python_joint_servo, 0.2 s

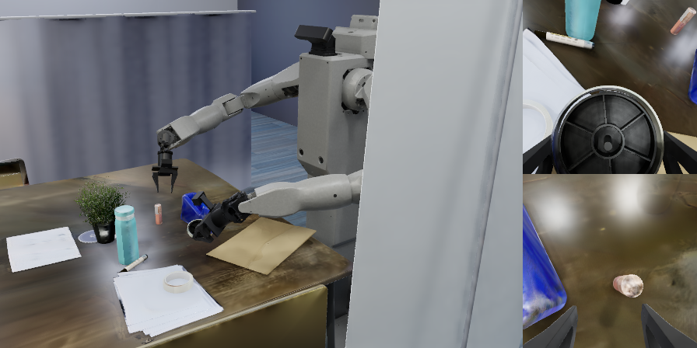R joints -35 -62 47 90 -18 -27 54, 617 -326 135, 28 46 -84, 93 -37 10, 51. L joints 48 45 -59 -80 52 34 38, 692 127 164, 27 -75 -61, -83 -50 24, 81. Torso joints -312. Base. Head 0 58. Camera 1377 1459 895, -53 -77 -34, -82 57 0
right.servo_j([-0.617, -1.075, 0.818, 1.572, -0.319, -0.472, 0.938])
right.gripper.move(0.051)
left.servo_j([0.845, 0.791, -1.035, -1.403, 0.902, 0.587, 0.666])
left.gripper.move(0.081)
torso.move(-0.312)
base.move(0.000, 0.000, 0.000)
head.move(0.000, 1.018)

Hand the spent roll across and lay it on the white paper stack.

right.servo_j([-0.650, -1.040, 0.832, 1.504, -0.312, -0.534, 0.961])
right.gripper.move(0.052)
left.servo_j([0.821, 0.807, -1.002, -1.404, 0.926, 0.601, 0.586])
left.gripper.move(0.066)
head.move(0.000, 1.019)
